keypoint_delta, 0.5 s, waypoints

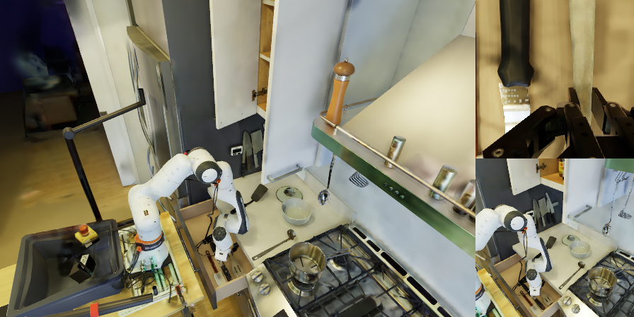R -46 1443 1001, 13 94 31, 86 -26 43, 19. Camera 1290, 0 59 81, 100 0 0

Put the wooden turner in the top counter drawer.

R493509497512499495484508482
